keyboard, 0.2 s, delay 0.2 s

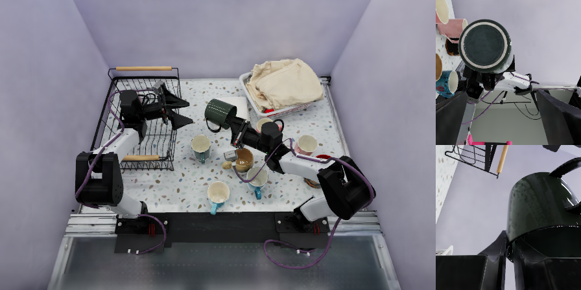R 27 732 519, -86 10 51, -23 -95 -22, 9. L -116 673 507, 97 2 26, 0 -100 5, 85. Camera 957, -1 87 49, 100 1 0

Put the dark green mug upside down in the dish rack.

R> f3 w1 x9
